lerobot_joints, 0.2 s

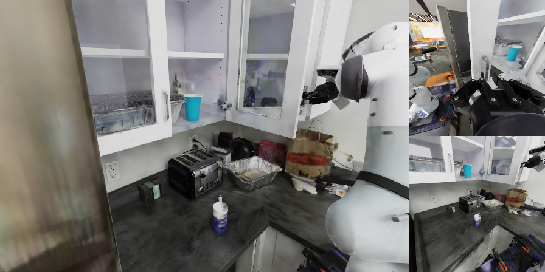R joints -33 18 -28 -87 65 48 56, 437 -236 591, 19 95 -23, 98 -20 -2, 31. Camera -89 473 738, 82 -46 -34, -48 -87 0
{"j1.pos": -32.6, "j2.pos": 18.4, "j3.pos": -28.4, "j4.pos": -87.3, "j5.pos": 64.6, "j6.pos": 48.0, "j7.pos": 56.0, "grip.pos": 35}

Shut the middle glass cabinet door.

{"j1.pos": -31.5, "j2.pos": 16.1, "j3.pos": -28.5, "j4.pos": -90.4, "j5.pos": 62.5, "j6.pos": 50.6, "j7.pos": 53.9, "grip.pos": 0}
